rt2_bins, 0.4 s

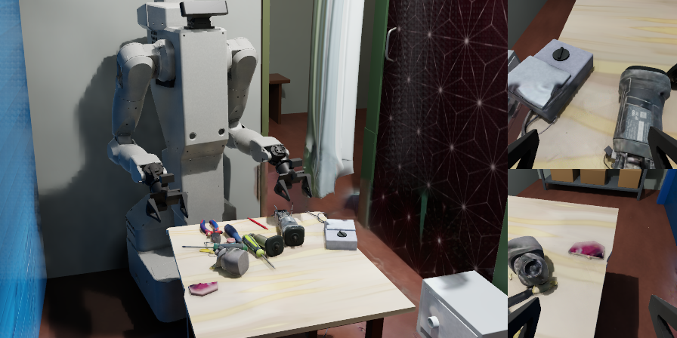R 445 -260 155, 93 -1 -37, -1 -100 2, 89. L 437 229 124, 87 -6 -49, -7 -100 0, 89. Camera 1925 -765 881, -83 45 -34, 48 88 0

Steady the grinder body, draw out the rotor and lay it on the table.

0 127 130 127 128 128 128 2 136 105 126 132 160 105 2
